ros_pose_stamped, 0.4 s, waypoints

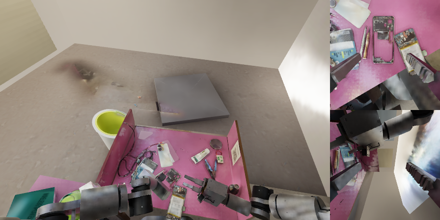R 319 -84 258, 41 91 0, 0 0 100, 78. L 353 27 106, 27 -24 -93, -66 -75 0, 78. Base. Camera 80 1 957, 68 1 -73, 0 -100 -1
right_pose: {position: {x: 0.3189, y: -0.0842, z: 0.2577}, orientation: {x: 0.151, y: 0.691, z: 0.691, w: 0.150}}
right_gripper: {position: 0.0776}
left_pose: {position: {x: 0.3534, y: 0.0270, z: 0.1065}, orientation: {x: 0.920, y: -0.346, z: 0.172, w: 0.064}}
left_gripper: {position: 0.0776}
base: {forward: 0.0000, left: 0.0000, turn_left: 0.000}

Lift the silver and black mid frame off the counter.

right_pose: {position: {x: 0.3191, y: -0.0842, z: 0.2578}, orientation: {x: 0.151, y: 0.691, z: 0.691, w: 0.150}}
left_pose: {position: {x: 0.3533, y: 0.0270, z: 0.1064}, orientation: {x: 0.920, y: -0.346, z: 0.172, w: 0.063}}
base: {forward: 0.0201, left: -0.0010, turn_left: 0.005}
